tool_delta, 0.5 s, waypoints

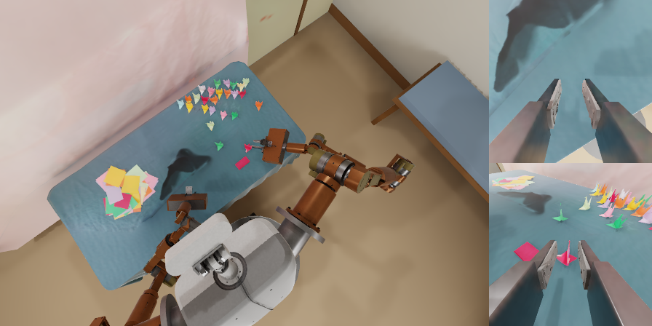R 59 1178 325, -82 52 23, 25 -3 97, 20. L -237 1184 87, -5 93 37, 100 4 4, 20. Camera 1269, 0 98 19, 100 0 0

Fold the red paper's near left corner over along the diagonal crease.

R499492501504499497493 L509523505497496501492
